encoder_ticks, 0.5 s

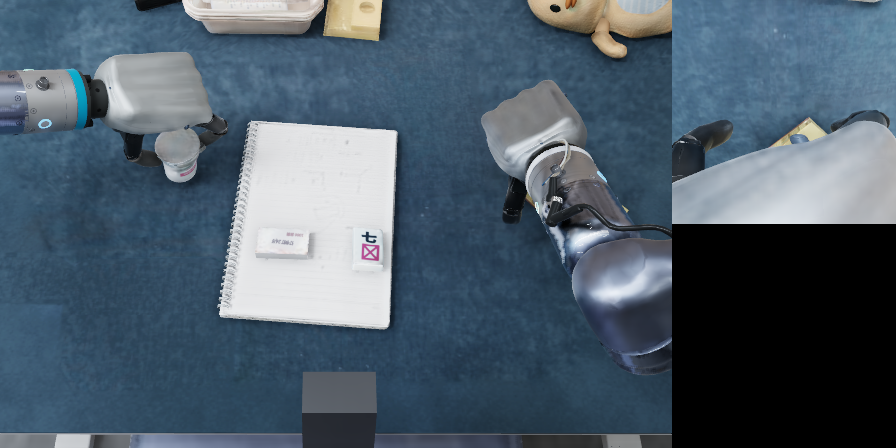R joints 50 -87 16 -120 -15 85 -89, 384 -189 90, 8 -8 -99, 100 1 8, 82, tips 17 69 137, 21 136 151, -9 77 97, -18 85 78, -40 99 85. L joints -55 -79 5 -56 124 54 -22, 424 189 62, 0 -1 -100, 47 -88 1, 44, tips -18 87 114, -4 126 140, 9 86 83, 29 82 78, 45 94 67. Camera -2 1 705, 46 1 -89, 3 -100 1
2617,1059,2228,681,1876,3020,1034,82,17,69,137,21,136,151,-9,77,97,-18,85,78,-40,99,85,1423,1150,2108,1411,3461,2663,1798,44,-18,87,114,-4,126,140,9,86,83,29,82,78,45,94,67

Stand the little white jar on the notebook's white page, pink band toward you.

2617,1042,2264,698,1929,3054,1039,90,17,68,137,21,136,151,-9,77,97,-18,85,78,-40,99,85,1432,1096,2122,1489,3471,2695,1785,0,-18,87,114,-4,126,140,9,86,83,29,82,78,45,94,67
